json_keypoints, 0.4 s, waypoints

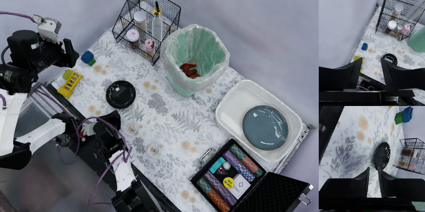R 184 188 56, 31 73 -61, 61 35 72, 26. L 247 411 301, 75 33 -57, 40 -91 1, 59. Camera 188 -95 963, 18 16 -97, 66 -75 0
{"right": {"points": [146.5, 100.9, 129.3, 169.8, 180.2, 39.3, 197.7, 196.1, 72.3]}, "left": {"points": [157.0, 371.6, 369.3, 263.1, 374.9, 300.9, 231.3, 446.8, 300.2]}}

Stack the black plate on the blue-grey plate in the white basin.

{"right": {"points": [152.6, 109.2, 123.2, 176.8, 191.3, 35.9, 204.6, 206.4, 70.5]}, "left": {"points": [156.1, 371.9, 368.5, 262.3, 374.0, 300.0, 231.0, 447.0, 299.8]}}
